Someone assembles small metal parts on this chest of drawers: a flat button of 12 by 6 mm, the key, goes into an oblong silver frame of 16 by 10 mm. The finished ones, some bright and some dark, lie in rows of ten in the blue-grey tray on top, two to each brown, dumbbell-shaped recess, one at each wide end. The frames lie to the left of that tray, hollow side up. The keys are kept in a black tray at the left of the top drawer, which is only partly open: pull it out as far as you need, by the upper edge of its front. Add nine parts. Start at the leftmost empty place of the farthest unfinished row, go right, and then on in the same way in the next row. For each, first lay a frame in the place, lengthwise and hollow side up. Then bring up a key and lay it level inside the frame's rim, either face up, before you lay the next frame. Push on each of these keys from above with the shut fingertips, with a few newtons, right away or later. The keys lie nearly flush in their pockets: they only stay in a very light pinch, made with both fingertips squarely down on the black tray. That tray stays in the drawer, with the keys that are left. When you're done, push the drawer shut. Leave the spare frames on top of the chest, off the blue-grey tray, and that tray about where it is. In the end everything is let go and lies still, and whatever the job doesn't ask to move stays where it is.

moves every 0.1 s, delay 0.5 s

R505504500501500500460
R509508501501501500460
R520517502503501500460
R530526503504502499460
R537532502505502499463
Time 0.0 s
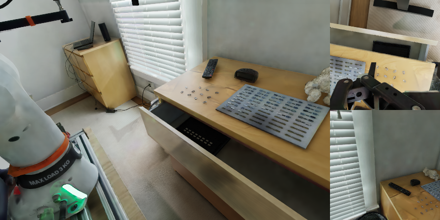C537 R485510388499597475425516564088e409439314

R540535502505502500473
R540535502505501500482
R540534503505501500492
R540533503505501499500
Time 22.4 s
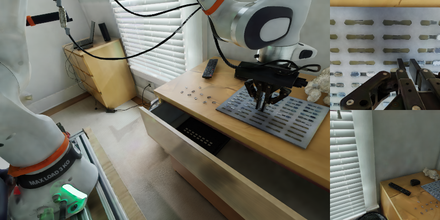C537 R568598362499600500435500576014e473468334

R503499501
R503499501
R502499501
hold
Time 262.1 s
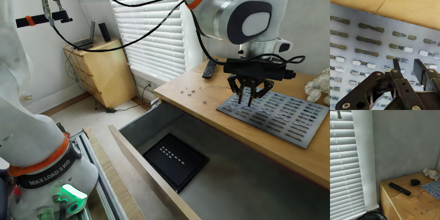C537 R555595369497600501418497558027e467461331

R475489519499490497500
R473489519499490497500
R469490523499489496500
R477489518499491496500
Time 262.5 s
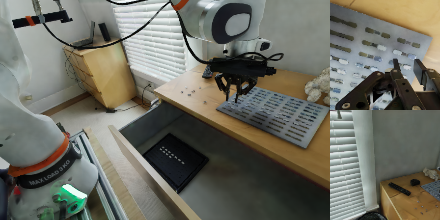C537 R546595376497600501414497551027e464458333

R475489519499491496500
R474489521499491497500
R470490524499490497500
R478490519499492497500
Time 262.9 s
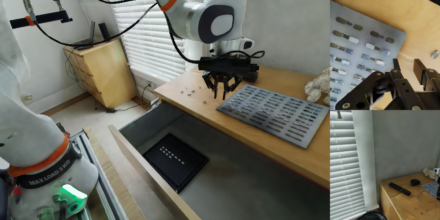C537 R537595383497600501410496544027e460456334

R476490520499492496500
R477490520500492496500
R475490521500492496500
R480489517500494496500
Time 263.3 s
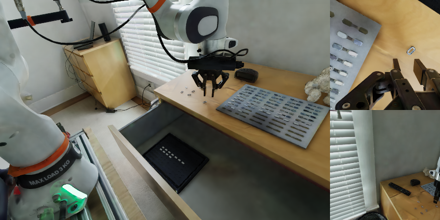C537 R527595391496600501406496534027e457455336

R484493514499494496500
R489496511499494496500
R492498509499494496500
R494499509500495497500
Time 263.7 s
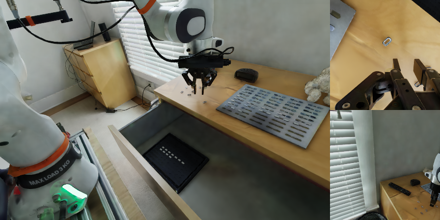C537 R520596397496600501404496528027e455454338

R496499508500496497500
R499499507500497497500
R502501505500497497500
R503503505500497497500
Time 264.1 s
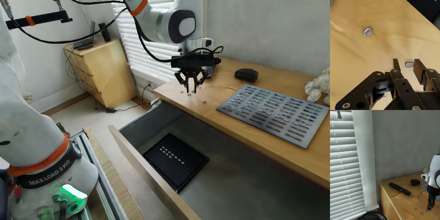C537 R513596402497600500402497521027e453453339

R504505504500497497500
R505506505500497497500
R505504505500497497500
R506501505500498497500
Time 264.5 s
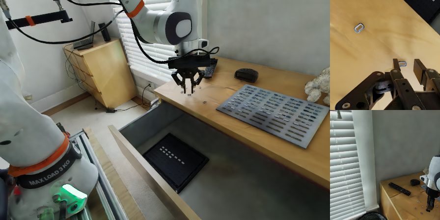C537 R510597403497600500402497518027e453454340

R506498504500498497500
R507496504500498497500
R507496504500498497500
R507496504500498497500
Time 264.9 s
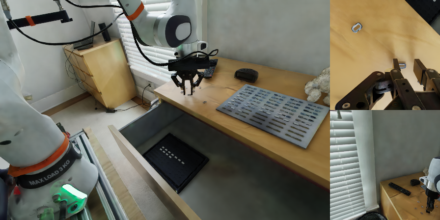C537 R510600403497600500401497517027e453454341

R506496504
R505496503
R504497502
R503497501
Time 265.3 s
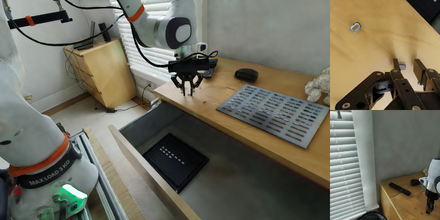C537 R510600404497600500401498516027e454455341

R502498500
hold
hold
hold
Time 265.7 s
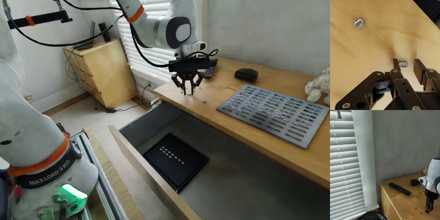C537 R511600404499600500401499514027e454455341

hold
hold
hold
hold
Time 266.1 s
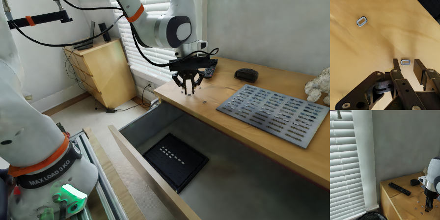C537 R512599404500600500401500515027e454455341

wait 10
R499502500
R499504500
R499505500
R499507500
R499507500
R499508500
R499509500
R499509500
R499509500
R500509500
R500508500
R500507500
R501505501
R502503502
R502501503
R502501503
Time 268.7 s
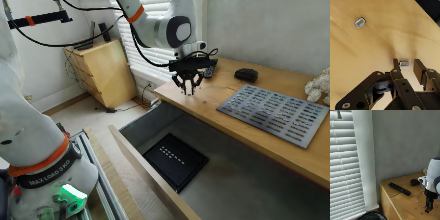C537 R511600404499600499401499515027e454455342

R501501502
hold
hold
R500501500500500500480
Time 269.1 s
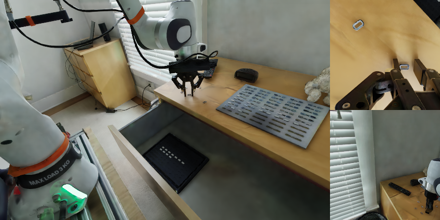C537 R511601404499600499401499515027e455456342

R500501499500500500480
R499501499500500500483
R498501500500500501493
R498501500500500501493
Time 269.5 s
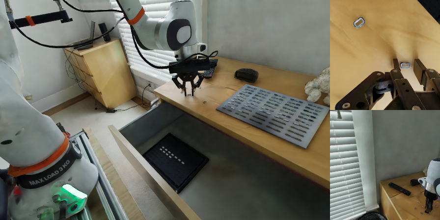C537 R511601405500600500401500515027e455456342

R498501500500500501493
R498501500
R498501500
R498501500
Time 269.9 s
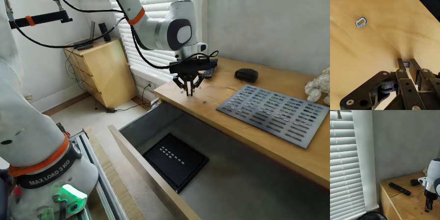C537 R512601405500600500401500515014e454455342

R498501500
R498501500
R498501500
R498495500
R498490500
R498476499
R500463497
R513461486499503500490
R527461475499505499490
R531468471499506499490
R536477466500507500490
R537483466500507500490
R539487466500508501490
R540488466499508501490
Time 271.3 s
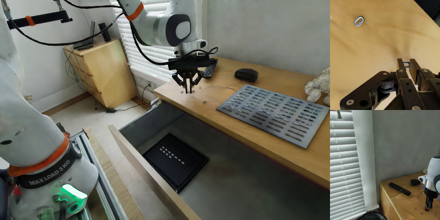C537 R512597404499600500401499517014e453454341

R541489467499508501490
R542491469500508500490
R542493469500508501490
R542494469500508501490
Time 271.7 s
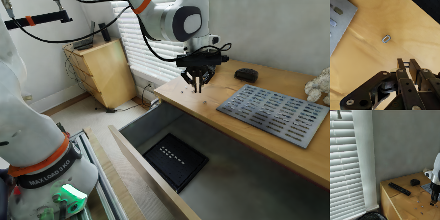C537 R523593394500600501404500527014e454453336

R543494469500507501490
R543493470500507501490
R544493470500508501490
R543493470500508501490
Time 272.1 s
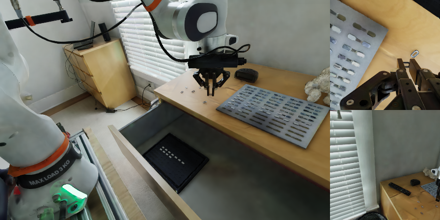C537 R534593384501600500407500536014e457454334

R544493469500508501490
R544493469501508501490
R544493469501508501490
R544493469501508501490
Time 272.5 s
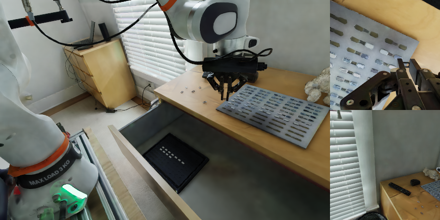C537 R545593374500600500411500545014e461456332

R544493469500507501490
R544493469500507501490
R545493469500508501490
R545493469501508501490
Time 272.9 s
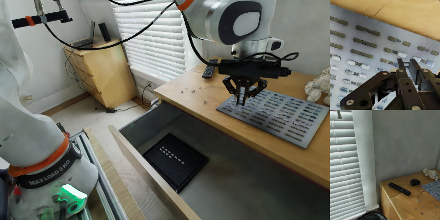C537 R556594365500600500416500554014e466459330

R545493469501508501490
R545493469501508501490
R544492470501508501490
R541492473500507500490
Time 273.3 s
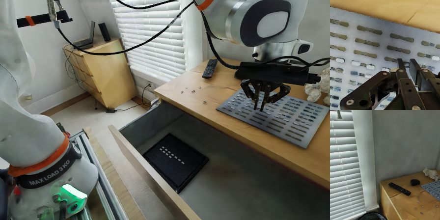C537 R567594355500600499421501561014e471464328

R533492480500505500490
R527495484500505500490
R523497488501505501490
R520497489501505501490
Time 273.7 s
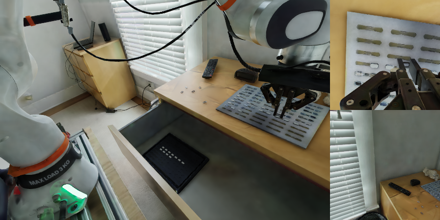C537 R577595345500600500427500568014e476469326

R519497489501505501490
R517495489500505500490
R513493492500504500490
R510494494500503500490
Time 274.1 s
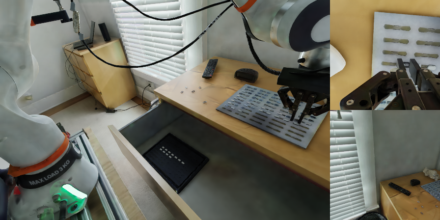C537 R585596340500600500430500571014e481474324

R508495496500503501490
R507497496500504501490
R507497495500504500490
R507495495
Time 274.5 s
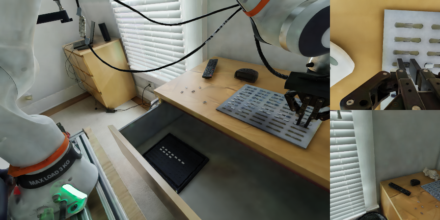C537 R588598338500600500432500574014e483477324

R506494495
R506494495
R506494495
R506494495
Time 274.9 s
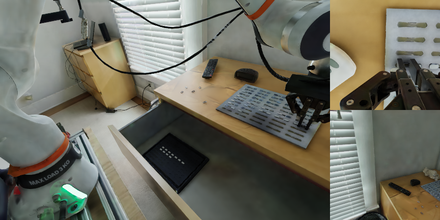C537 R588600338500600500434500575014e484479324

R506494495
R506494496
R504494498
R502495500
R500496501
R499497501
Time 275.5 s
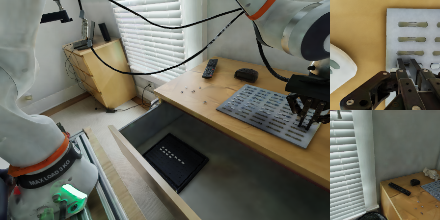C537 R589600337500600500435500576014e484479324

R499499501
hold
hold
hold
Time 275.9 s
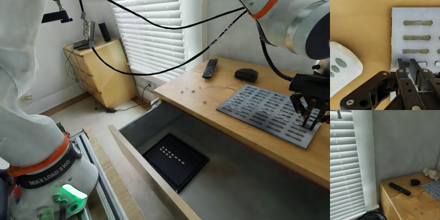C537 R590599336500600500436500577014e484479324

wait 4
R499501501
R499502500
R499504500
R499505500
R499505500
R499505500
R499504500
R500503500
R500502500
R500502500
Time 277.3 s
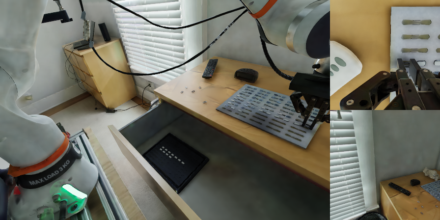C537 R590599337500600500436500577014e484480324

R500502500
R500502500
hold
hold
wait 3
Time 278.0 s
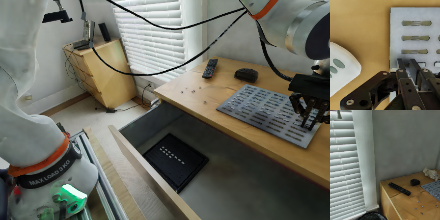C537 R590600337499600500436500577014e484480324

hold
hold
hold
hold
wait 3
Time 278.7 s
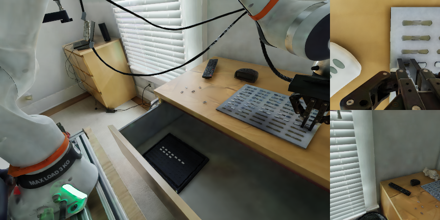C537 R590600337500600500436500577014e485480324

R500499500500500500514
R500500500500500500509
R500500500500500500509
hold
R500494500
